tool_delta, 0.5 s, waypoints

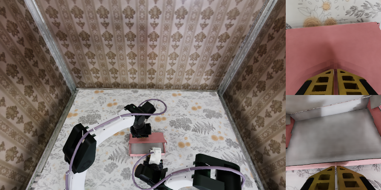R 41 834 300, -10 57 81, 98 17 0, 0. L 6 752 383, 19 98 6, 98 -19 -1, 0. Camera 856, 0 74 67, 100 0 0

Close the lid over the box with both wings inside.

R500500500 L494508494488504498500
